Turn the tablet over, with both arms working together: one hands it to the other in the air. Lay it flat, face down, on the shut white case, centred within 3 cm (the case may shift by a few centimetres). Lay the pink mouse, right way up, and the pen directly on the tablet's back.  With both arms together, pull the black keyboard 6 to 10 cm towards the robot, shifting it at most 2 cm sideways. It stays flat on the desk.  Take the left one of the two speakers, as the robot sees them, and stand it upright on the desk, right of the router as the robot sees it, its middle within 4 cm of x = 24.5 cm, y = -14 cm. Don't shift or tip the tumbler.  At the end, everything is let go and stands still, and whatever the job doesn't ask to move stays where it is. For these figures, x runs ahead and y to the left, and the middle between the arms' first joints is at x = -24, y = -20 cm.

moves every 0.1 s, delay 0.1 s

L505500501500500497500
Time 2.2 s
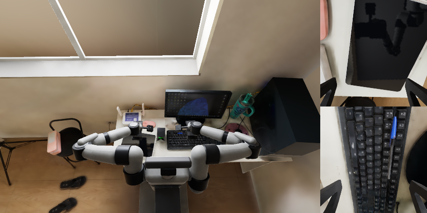C560 R554789363501600501500499600089e608701311 L461790362498600501503501400089e408703308

L510499503500501495500
L520500506500502490500
L528500508500502485500
L533502509500502483500e502502505
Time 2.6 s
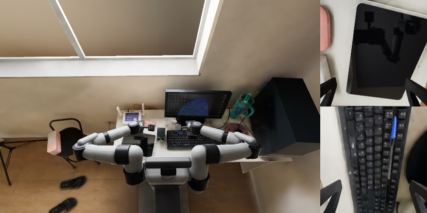C560 R554789363501600501500499600089e608701311 L467790363509600499501499400089e408704309

L533504508500502482500e503503507
L533501510501502483500
L530500511501501485500
L521504507500501488500
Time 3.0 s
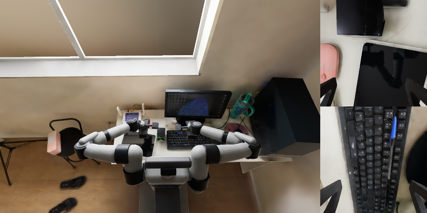C560 R554789363501600501500499600089e608701311 L480792366533595499498499400089e408707311

L518504505500501490500
L514502506500500492500
L514501506500500493500e503503505
L511501505501500494500e503501505
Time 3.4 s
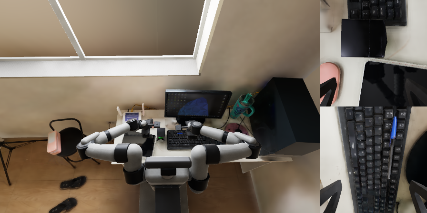C560 R554789363501600501500499600089e608701311 L487793368545589497496498400089e408712312

L509500504501501495500
L507498504501501496500
L506499503500500497500
L506500502500500497500
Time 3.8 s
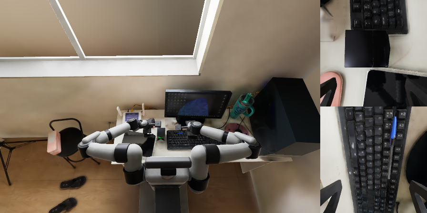C560 R554789363501600501500499600089e608701311 L490794369550587497495499400089e409713314

L506499504501500496500
L506499505501500496500
L504499505
L503499503
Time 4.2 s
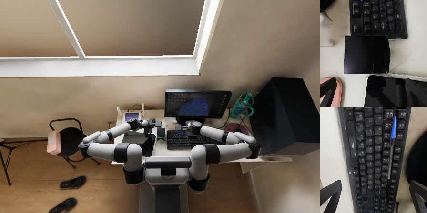C560 R554789363501600501500499600089e608701311 L492795369553585496494499400089e409714314

L501498503
L500498503
L500498504
L500498504
L500498503
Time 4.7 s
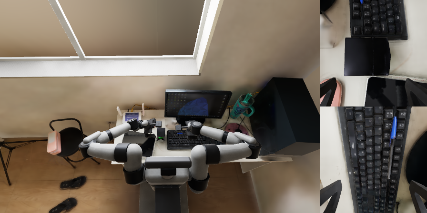C560 R554789363501600501500499600089e608701311 L493795369554584496494499400089e409715314

hold
hold
L502501501
L505504501500499499500
L510509500500499498500
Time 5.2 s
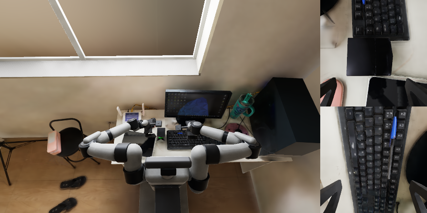C560 R554789363501600501500499600089e608701311 L493795370554584497495500400089e410715315

L513514499499499497500
L515516498
L515516498
L514516498
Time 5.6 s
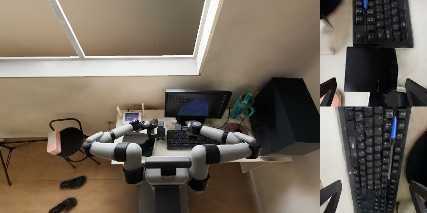C560 R554789363501600501500499600089e608701311 L498799370557582498496500400089e411720317

L510518498
L508517496
L507514496
L504509497
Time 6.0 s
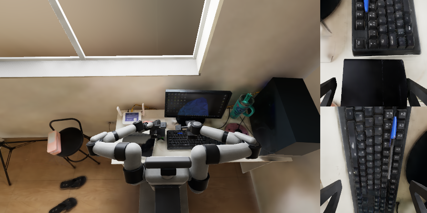C560 R554789363501600501500499600089e608701311 L503804371558582498496501400089e414726319

L501506497
L499505497499500501460
L499504497499500501460
L499504497499500501460
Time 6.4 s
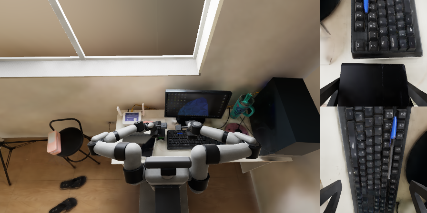C560 R554789363501600501500499600089e608701311 L504805371558582498496500400071e414727320

L499503497499500501460
L499503497499500501460
L499503497499500500460
L499501497
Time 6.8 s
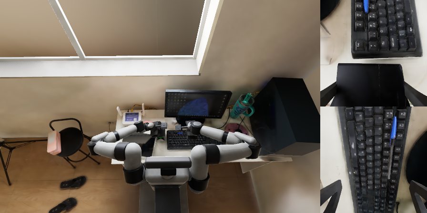C560 R554789363501600501500499600089e608701311 L504805371558582498496500400067e414727320

L499499497
L500491498
L500484499
L498477506
L496473515
L490477525
